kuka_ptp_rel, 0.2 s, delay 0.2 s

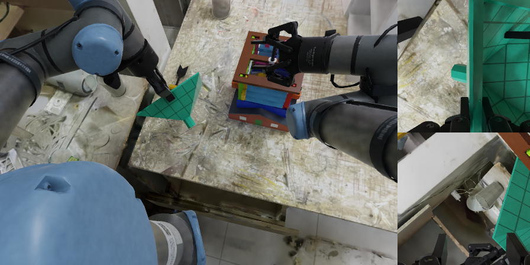R joints -67 -113 -121 20 138 99, 522 34 366, 22 90 -38, -66 -15 -74, 53. L joints -64 -87 -119 -77 76 -104, 419 249 290, -9 -31 -95, 74 61 -27, 12. Camera 91 7 885, 36 21 -91, 23 -96 -13

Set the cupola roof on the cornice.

R: GRIP(52.5)
L: PTP_REL {A1 0.34, A2 -0.44, A3 2.57, A4 -3.12, A5 -3.62, A6 -6.11}
L: GRIP(0.4)
